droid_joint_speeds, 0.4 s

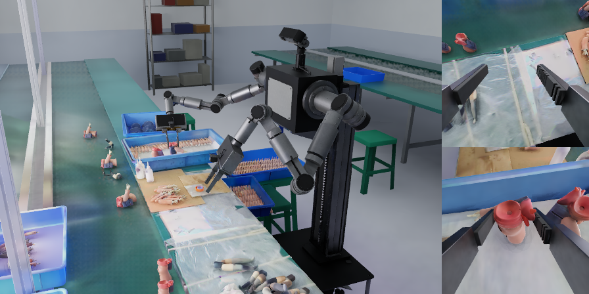R joints 145 -48 -84 -34 62 115 -106, 449 -477 101, 11 70 -70, 99 -14 1, 44. L joints -128 -74 123 -123 -26 112 -32, 517 313 229, 52 -15 -84, -25 -97 1, 62. Camera 943 1614 869, -32 -88 -34, -94 34 0

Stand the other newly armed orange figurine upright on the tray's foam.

[-0.01, -0.01, -0.01, 0.06, -0.01, -0.05, -0.06, 0.97, 0.00, 0.00, 0.00, 0.00, 0.00, 0.00, 0.00, 0.34]
